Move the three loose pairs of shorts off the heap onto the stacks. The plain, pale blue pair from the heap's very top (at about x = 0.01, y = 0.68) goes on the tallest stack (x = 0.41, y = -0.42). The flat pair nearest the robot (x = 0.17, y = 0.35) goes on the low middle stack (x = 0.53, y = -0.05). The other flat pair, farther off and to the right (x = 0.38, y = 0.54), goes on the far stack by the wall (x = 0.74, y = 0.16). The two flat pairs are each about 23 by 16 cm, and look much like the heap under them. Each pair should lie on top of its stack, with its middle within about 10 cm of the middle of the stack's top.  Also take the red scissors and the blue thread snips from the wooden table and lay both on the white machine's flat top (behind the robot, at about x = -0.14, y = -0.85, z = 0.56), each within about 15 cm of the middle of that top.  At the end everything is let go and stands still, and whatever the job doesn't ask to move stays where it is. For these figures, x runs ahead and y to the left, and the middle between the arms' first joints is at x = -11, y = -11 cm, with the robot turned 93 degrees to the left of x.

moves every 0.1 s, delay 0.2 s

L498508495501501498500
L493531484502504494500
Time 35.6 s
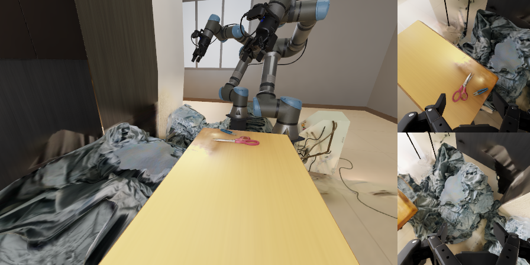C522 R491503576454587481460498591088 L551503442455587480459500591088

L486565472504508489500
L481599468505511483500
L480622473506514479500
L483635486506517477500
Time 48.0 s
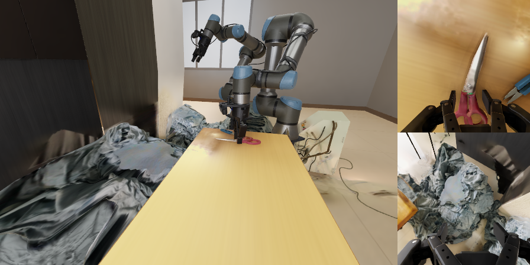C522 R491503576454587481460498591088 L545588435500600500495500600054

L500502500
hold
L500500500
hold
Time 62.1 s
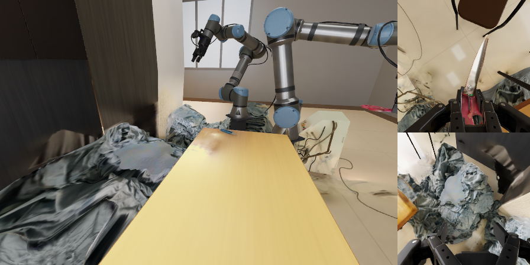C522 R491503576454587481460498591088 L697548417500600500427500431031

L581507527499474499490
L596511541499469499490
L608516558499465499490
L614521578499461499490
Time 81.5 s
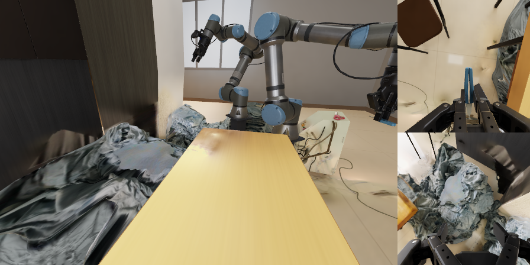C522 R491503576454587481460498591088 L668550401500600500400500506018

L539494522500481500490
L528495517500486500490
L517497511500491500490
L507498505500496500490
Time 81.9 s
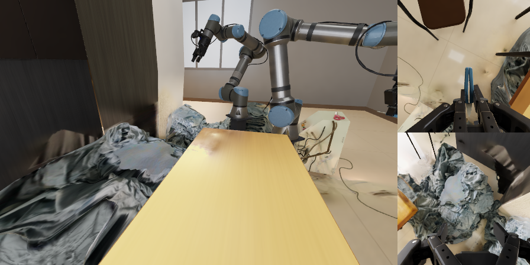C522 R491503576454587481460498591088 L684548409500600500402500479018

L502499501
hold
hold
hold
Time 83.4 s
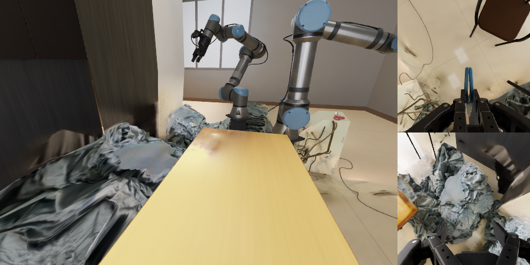C522 R491503576454587481460498591088 L737553431502600499436500423018

L565519578499471499490
L558522589500470499490
L556528612499466499490
L549525601499469499490
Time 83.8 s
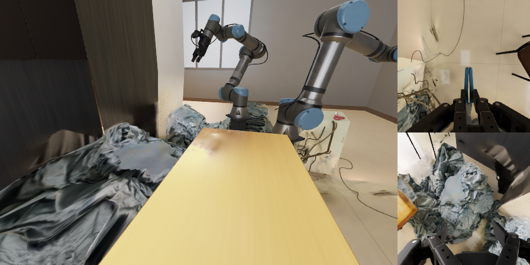C522 R491503576454587481460498591088 L769561464504600498478499402018

L537526605499470499490
L530532623499466499490
L525528611499471499490
L512530608499472499490
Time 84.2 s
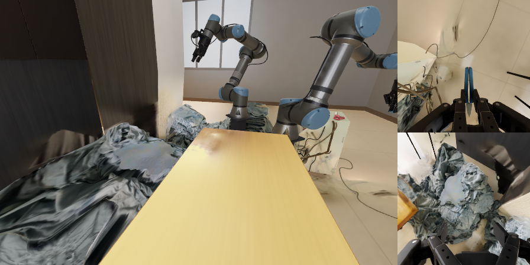C522 R491503576454587481460498591088 L786571503506600499519498402018

L502534620500470499490
L501530608500473500490
L491529599499476500490
L482531603499474499490
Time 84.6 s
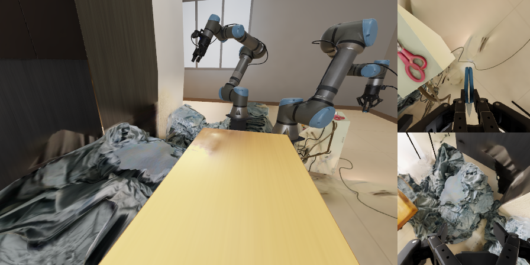C522 R491503576454587481460498591088 L791583548507600501556497417018

L470542633499466498490
L466537611500471499490
L467531590500477499490
L473523565500484500490
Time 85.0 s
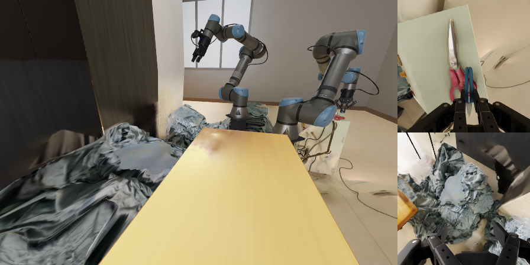C522 R491503576454587481460498591088 L784595587508600502581495441018

L482514539500490500490
L492506516500496500490
L497502504
hold
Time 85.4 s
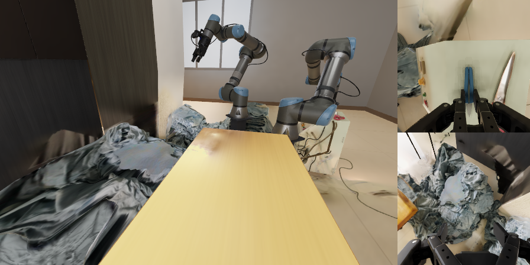C522 R491503576454587481460498591088 L776602609508600504591495458018

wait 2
L500501500
L500502500
L500503500
L500503500
L499503500
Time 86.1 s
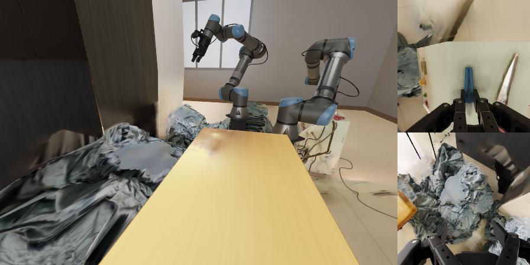C522 R491503576454587481460498591088 L775603610508600504591495458018

L499503500
L499503500
L500503499
L500503499
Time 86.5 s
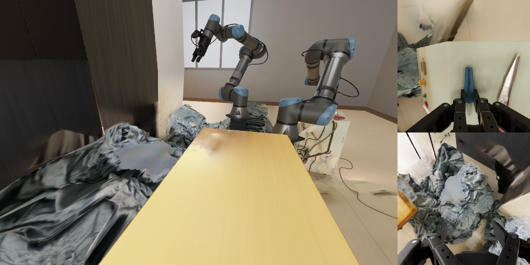C522 R491503576454587481460498591088 L775603610508600504591495458018

L500503499
L500503499
L500503499
L500500500
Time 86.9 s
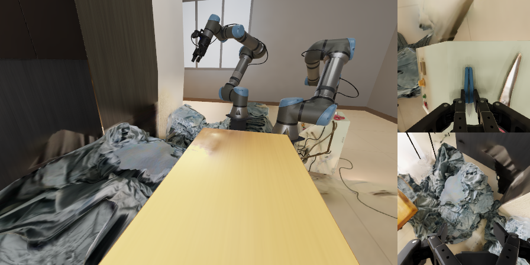C522 R491503576454587481460498591088 L775604610508600504591495458018

hold
hold
hold
hold
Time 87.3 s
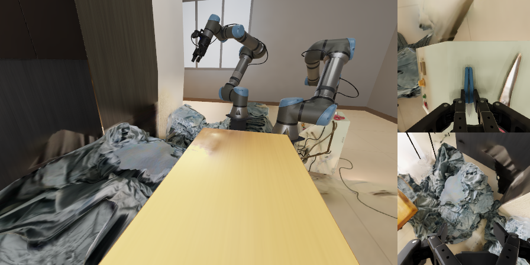C522 R491503576454587481460498591088 L775604610508600504591495458018

L500500500500500500530
L500500500500500500530
L500500500500500500530
L500499500500500500520
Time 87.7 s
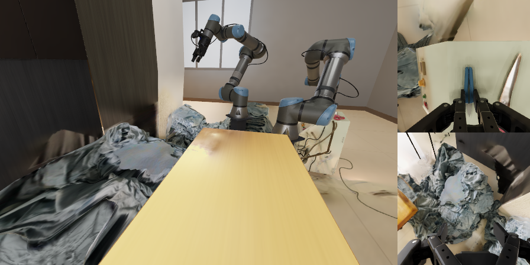C522 R491503576454587481460498591088 L775604610508600504591495458023

L500484500500500500508
L500469500
L501457501
L501456501
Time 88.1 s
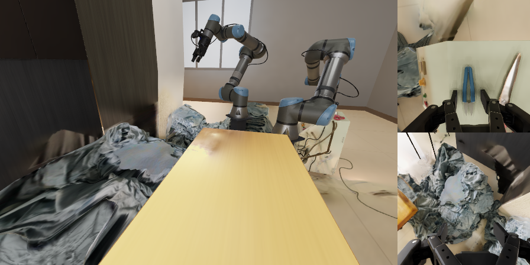C522 R491503576454587481460498591088 L775604610507600504591495458048

L501471501
L500486500
L500498500
L500498500
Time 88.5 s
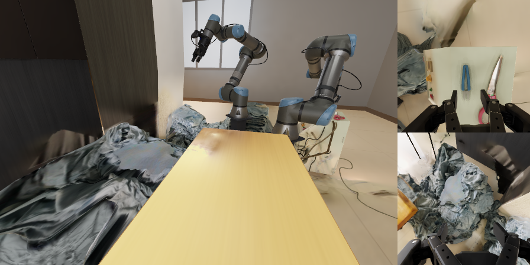C522 R491503576454587481460498591088 L775590610507600504591495458048

L500498500
L500498500
hold
hold
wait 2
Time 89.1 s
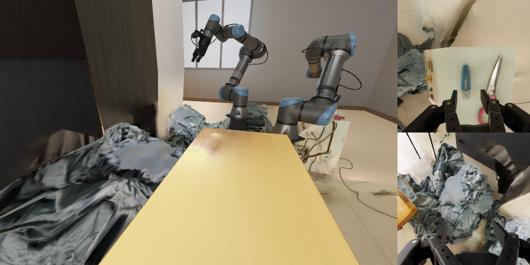C522 R491503576454587481460498591088 L775589610508600504591495458048

R500499500500500500469
R500498500500500500469
R500498500500500500470
R500499500500500500486
hold
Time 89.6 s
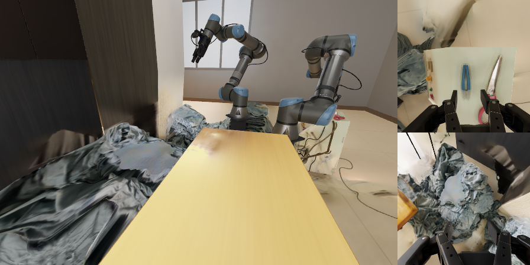C522 R491503576454587481460498591064 L775589610508600504591495458048

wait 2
R498501498
R492503493500500498500
R484507485500499496500
R474513477501498493500
R466519471501498491500
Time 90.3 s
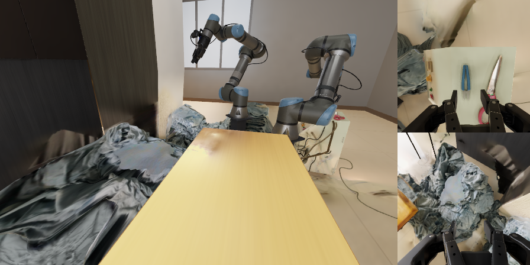C522 R490504575455587481459499591057 L775589610508600504591495458048

R457527467500498489500
R449535464499498488500
R442546464498497487500
R437556465498498486500
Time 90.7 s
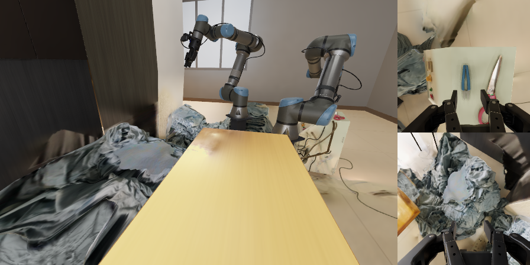C522 R477511564466592481457503590057 L775589610508600504591495458048

R434567470496498485500
R433576474496499485500
R434585480494499485500
R438592486494500485500
